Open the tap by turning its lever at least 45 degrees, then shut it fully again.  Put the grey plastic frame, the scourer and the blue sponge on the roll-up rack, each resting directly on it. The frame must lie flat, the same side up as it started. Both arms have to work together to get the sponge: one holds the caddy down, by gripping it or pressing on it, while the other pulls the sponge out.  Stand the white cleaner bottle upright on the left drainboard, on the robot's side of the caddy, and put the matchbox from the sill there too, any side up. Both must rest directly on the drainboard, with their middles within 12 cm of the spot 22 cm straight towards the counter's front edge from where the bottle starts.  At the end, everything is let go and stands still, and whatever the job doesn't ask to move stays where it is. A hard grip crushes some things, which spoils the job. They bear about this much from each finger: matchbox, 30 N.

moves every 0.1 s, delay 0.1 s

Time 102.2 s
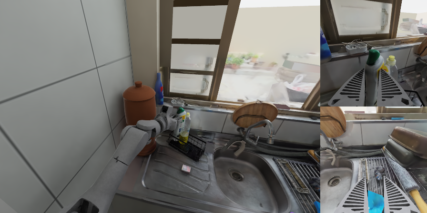C531 R679644312528555579594499467043e597586185 L525620412552534578583499445036e435603275 E500530

hold
hold
hold
hold
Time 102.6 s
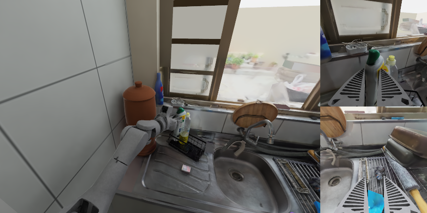C531 R679644312528555578594500466043e597585185 L525620412552534578583499445035e435603275 E500530

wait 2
L500491500
L500481500
L500467501
L502453502
L503448502
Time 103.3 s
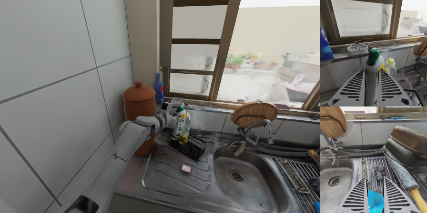C531 R679644312528555578594500466043e597585185 L524615411552537577583499445035e436602277 E500530

L503449501
L499458487501498499490
L496467474502497499490
L494482460501497499490
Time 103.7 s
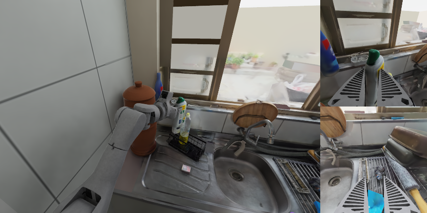C531 R679644312528555578594500466043e597585185 L523600407550536579584500446035e438600279 E500530

L489492452501496499490
L488497448501495499490
L489499447500495499490
L489506450500495499490
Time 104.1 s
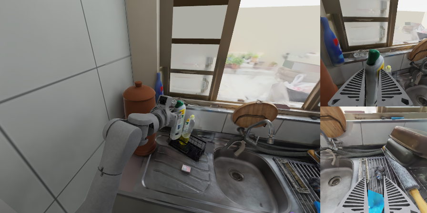C531 R679644312528555578594500466043e597585185 L518598388545536582588500452035e439608265 E500530

L489512453501495499490
L492525465501497499490
L494532476500498499490
L495538488
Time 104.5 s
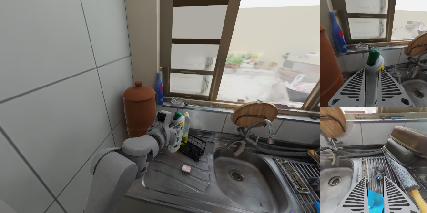C531 R679644312528555578594500466043e597585185 L514606372541536584590500457035e437613246 E500530

L499540495
L500539499
L501536500
L500524500
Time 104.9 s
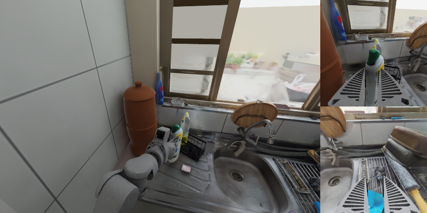C531 R679644312528555578594500466043e597585185 L513623370540536584591499458035e432614235 E500530

L500513500
L501506502
L501505502
hold
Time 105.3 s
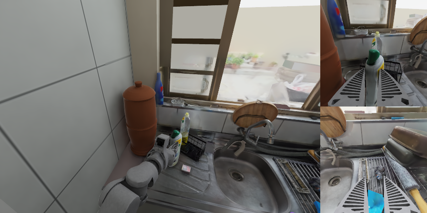C531 R679644312528555578594500466043e597585185 L513630370540536584591499458035e430613232 E500530

hold
hold
hold
L500499500501500500531
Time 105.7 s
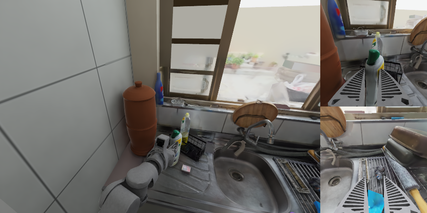C531 R679644312528555578594500466043e597585185 L514630370540535585591499458035e430613232 E500530

L500499500501500500531
L500499501500500499520
L500498501
L500498501
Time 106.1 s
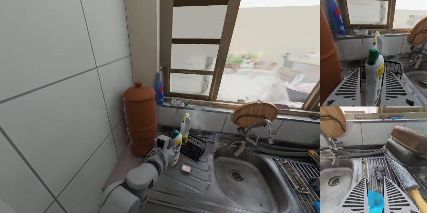C531 R679644312528555578594500466043e597585185 L514631370540535585590500457063e429613231 E500530

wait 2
L497496493
L493493486
L488491474
L484490465
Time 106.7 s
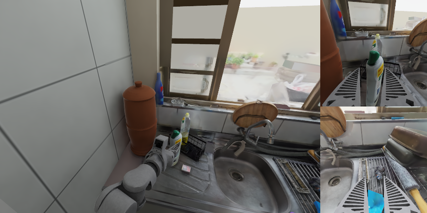C531 R679644312528555578594500466043e597585185 L512628366540534585591499458063e428613227 E500530

L483490461
L483491462
L487494471
L491497479
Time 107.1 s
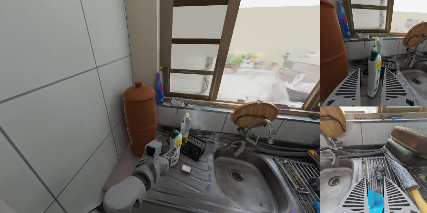C531 R679644312528555578594500466043e597585185 L505622353540534585591499458063e422609215 E500530

L496500489
L499502495
L499502498
hold
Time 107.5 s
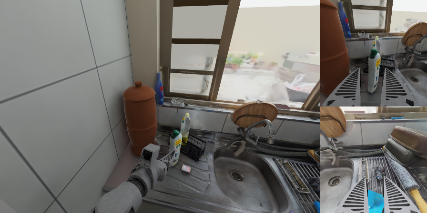C531 R679644312528555578594500466043e597585185 L504622349540535585591499457063e420607211 E500530

hold
hold
hold
hold
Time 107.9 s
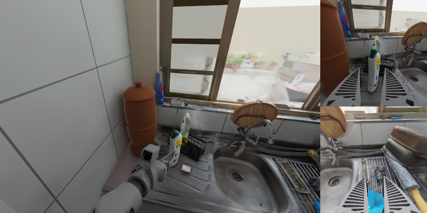C531 R679644312528555578594500466043e597585185 L504622348540535585590499457063e420607211 E500530

hold
hold
hold
hold
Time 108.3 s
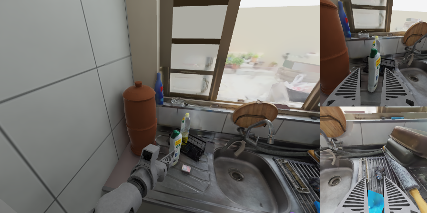C531 R679644312528555578594500466043e597585185 L504622348540535585591499457063e420607211 E500530

hold
hold
hold
hold
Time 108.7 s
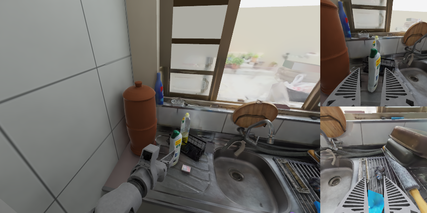C531 R679644312528555578594500466043e597585185 L504622348540535585591499457063e420607211 E500530

done
